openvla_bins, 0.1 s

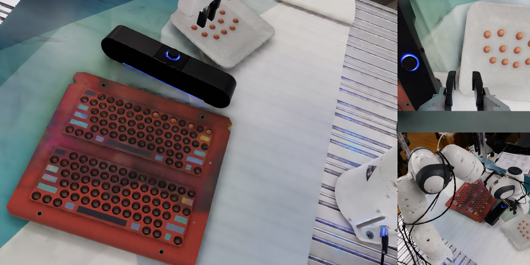R 16 -254 856, -18 47 87, 61 -64 47, 24. Camera 733, 18 -47 -87

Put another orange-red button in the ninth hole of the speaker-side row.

132 119 134 129 124 121 70
